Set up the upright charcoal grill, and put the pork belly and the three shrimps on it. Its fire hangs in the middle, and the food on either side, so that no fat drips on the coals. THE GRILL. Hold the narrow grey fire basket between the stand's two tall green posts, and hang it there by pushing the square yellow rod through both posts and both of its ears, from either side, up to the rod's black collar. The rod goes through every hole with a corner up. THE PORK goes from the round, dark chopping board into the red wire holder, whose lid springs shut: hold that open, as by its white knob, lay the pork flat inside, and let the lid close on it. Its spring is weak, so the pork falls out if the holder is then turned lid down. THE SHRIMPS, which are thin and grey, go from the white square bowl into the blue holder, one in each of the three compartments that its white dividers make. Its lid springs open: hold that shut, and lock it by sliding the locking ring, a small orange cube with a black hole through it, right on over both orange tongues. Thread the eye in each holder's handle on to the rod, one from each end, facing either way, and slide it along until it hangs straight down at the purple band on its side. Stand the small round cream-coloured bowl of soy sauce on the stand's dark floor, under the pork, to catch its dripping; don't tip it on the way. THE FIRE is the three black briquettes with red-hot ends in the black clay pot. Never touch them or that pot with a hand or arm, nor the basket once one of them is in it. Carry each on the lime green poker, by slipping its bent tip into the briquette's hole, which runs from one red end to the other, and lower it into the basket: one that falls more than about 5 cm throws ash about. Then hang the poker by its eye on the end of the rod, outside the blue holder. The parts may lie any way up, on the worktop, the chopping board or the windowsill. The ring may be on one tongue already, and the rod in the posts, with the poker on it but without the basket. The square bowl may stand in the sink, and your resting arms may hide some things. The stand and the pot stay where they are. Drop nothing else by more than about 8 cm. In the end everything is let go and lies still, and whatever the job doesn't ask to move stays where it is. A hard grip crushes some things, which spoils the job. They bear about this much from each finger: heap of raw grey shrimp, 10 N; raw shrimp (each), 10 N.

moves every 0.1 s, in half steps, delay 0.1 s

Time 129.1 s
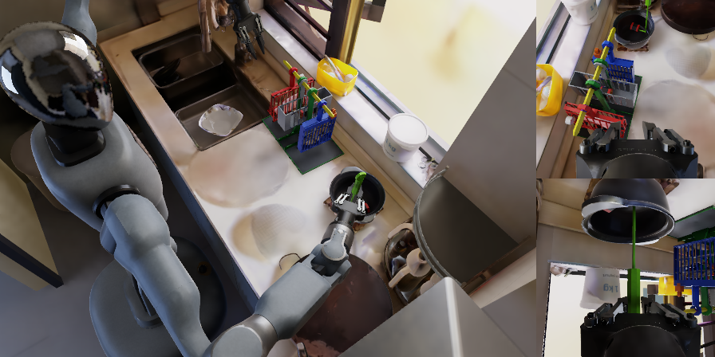C558 R569746399539523589408501540020e482695271 L497711498534589471427505432032e383646503

R535496511
R539492512
R525482508502500496490
R510472501503502494490
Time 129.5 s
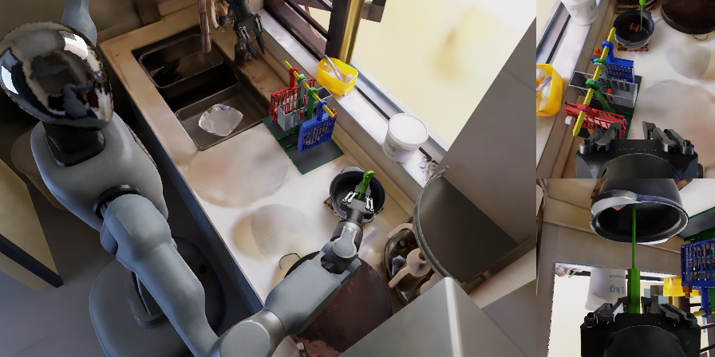C558 R575746401539523589408501540020e484697274 L497711498534589471427505432032e383646503

R494448497505500489490
R485428495505500487490
R481408494505500487490
R475400494507500487490
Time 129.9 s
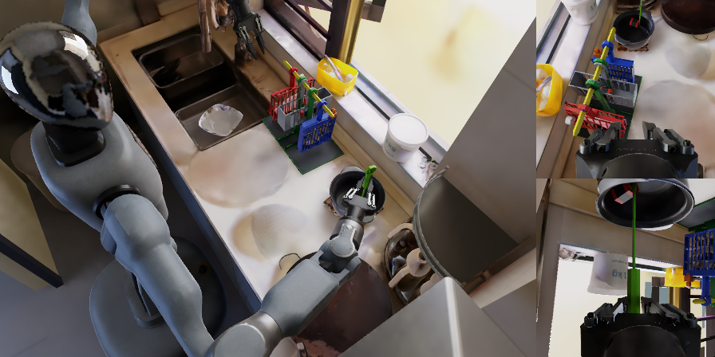C558 R574736400541519589409506541020e482695272 L497711498534589471427505432032e383646503

R463402510507496491490
R450410525510492495490
R430418547510486503490
R417428559511482509490
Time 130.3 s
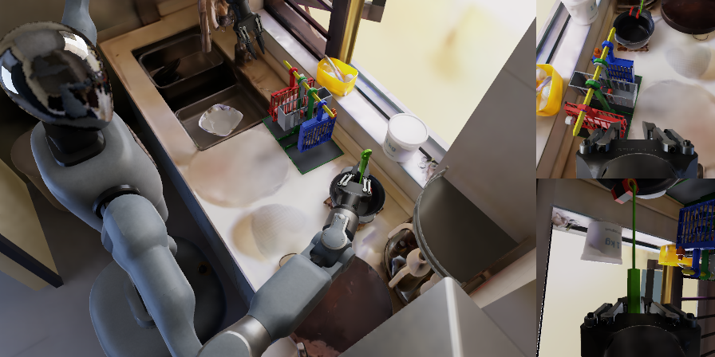C558 R567718402539512591408508538020e477691268 L497711498534589471427505432032e383646503

R410428567511482509490
R410432567511484507490
R409436572509486505490
R411442573505488506490
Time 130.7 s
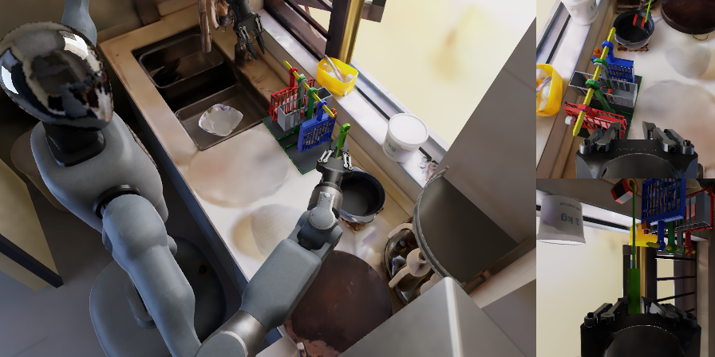C558 R550706415529508595404499529020e478691269 L497711498534589471427505432032e383646503

R409444575502490502490
R407448578500494500490
R408454584496496498490e542532536
R408458588494498497490e556540553
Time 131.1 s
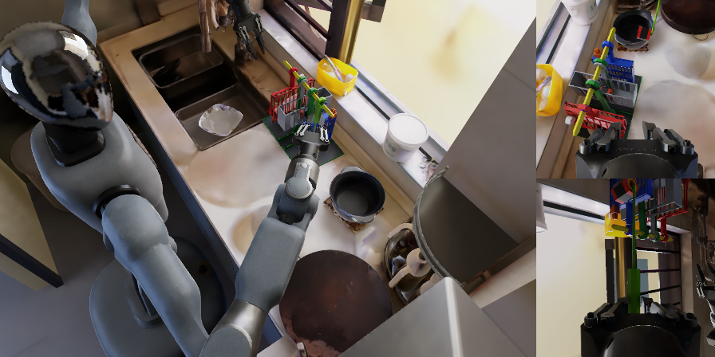C558 R534696429525509596403497525020e483693273 L497711498534589471427505432032e383646503

R421466592495500494490
R429472598495500494490
R450472606495500492490
R463474610495500492490
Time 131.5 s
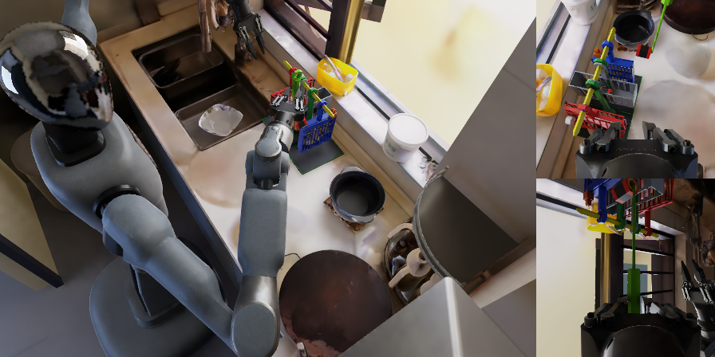C558 R520691448527513595404501527020e497701289 L497711498534589471427505432032e383646503

R480482617495502492490
R488486618495502492490
R495506591497502494490
R500520562498502496490
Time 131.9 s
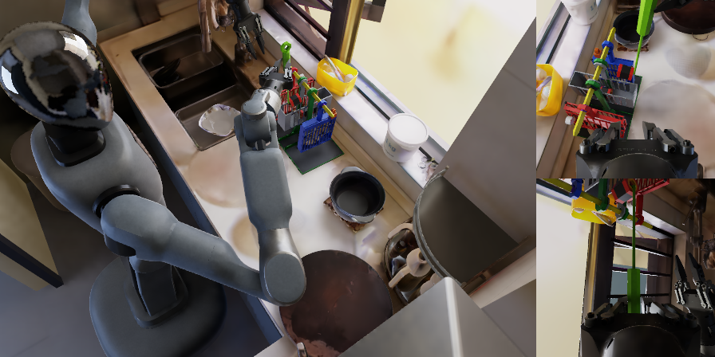C558 R516688471528515595404507527020e509704314 L497711498534589471427505432032e383646503

R503530530
R501530510
R504518500
R500508500
